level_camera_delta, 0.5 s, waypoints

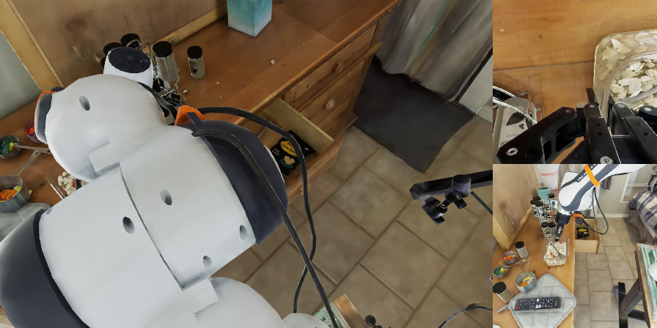R -304 737 513, -32 94 9, -70 -17 -69, 11. Camera 793, 0 84 54, 100 0 0

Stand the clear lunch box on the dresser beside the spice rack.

R493513518504499501489
